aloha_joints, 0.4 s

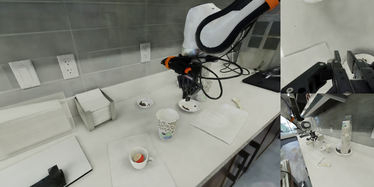R joints 18 0 -12 -135 -1 136 116, 498 54 133, 0 1 -100, 95 -32 0, 19. Camera 231 544 447, 67 -56 -48, -66 -75 -3
[0.313, 0.003, -0.208, -2.365, -0.015, 2.380, 2.024, 0.21]

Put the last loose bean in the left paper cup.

[0.258, 0.059, -0.257, -2.364, 0.003, 2.433, 2.027, 0.20]
